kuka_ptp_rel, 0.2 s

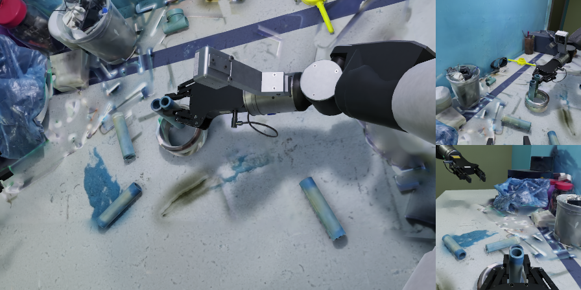R joints 65 41 -117 -76 71 -40 28, 412 12 99, 18 97 -14, 98 -18 0, 20. L joints 44 55 -30 -102 -43 -1 -60, 345 308 170, 53 -76 -38, -82 -57 0, 45. Camera 126 -244 685, 31 28 -91, -10 -94 -33

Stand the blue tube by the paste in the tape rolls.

R: PTP_REL {A1 -0.69, A2 -0.73, A3 0.03, A4 1.42, A5 0.27, A6 -0.59, A7 0.45}
R: GRIP(0.0)
L: GRIP(43.7)
